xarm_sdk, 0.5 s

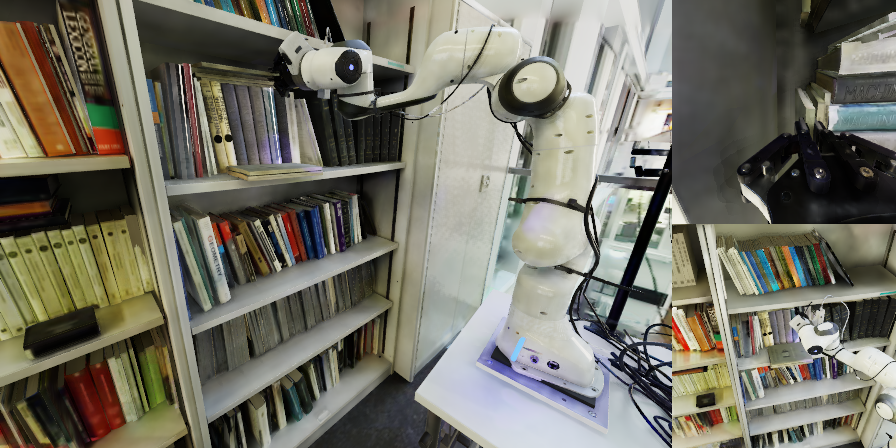R 758 238 728, 100 -6 8, 8 -1 -100, 11. Camera -45 784 567, 65 -69 -32, -72 -69 2
arm.set_servo_cartesian([757.8, 237.6, 728.3, -85.6, -0.5, -93.3])
arm.set_gripper_position(109)

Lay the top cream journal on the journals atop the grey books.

arm.set_servo_cartesian([763.4, 239.2, 730.3, -85.5, 0.0, -93.8])
arm.set_gripper_position(4)
